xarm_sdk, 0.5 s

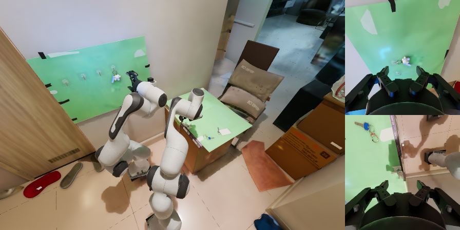R 419 141 712, 3 25 -97, -99 15 1, 85. L 107 386 1021, -25 96 -9, -16 -13 -98, 85. Camera -40 -421 1512, 35 60 -72, 86 -50 0
right.set_servo_cartesian([418.6, 141.4, 712.1, 179.7, 14.8, -98.8])
right.set_gripper_position(849)
left.set_servo_cartesian([107.0, 385.8, 1020.5, -95.1, 10.6, 13.9])
left.set_gripper_position(850)

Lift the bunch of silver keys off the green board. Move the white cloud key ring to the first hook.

right.set_servo_cartesian([428.1, 149.5, 715.4, 179.9, 14.8, -99.4])
left.set_servo_cartesian([102.4, 389.9, 1021.3, -93.2, 8.8, 15.3])
